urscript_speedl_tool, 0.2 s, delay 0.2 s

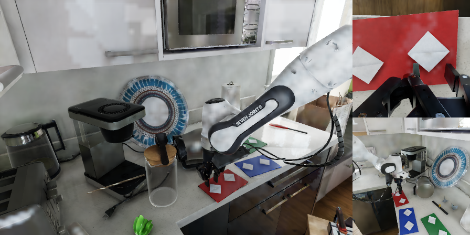R 125 546 638, 0 100 0, -87 0 -49, 41. Camera 576, -1 38 92, 100 3 0

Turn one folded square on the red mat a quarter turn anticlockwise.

speedl(in_tool([0.031, -0.016, 0.040, 0.00, 0.00, 1.13]), a=5)
rq_move(57)
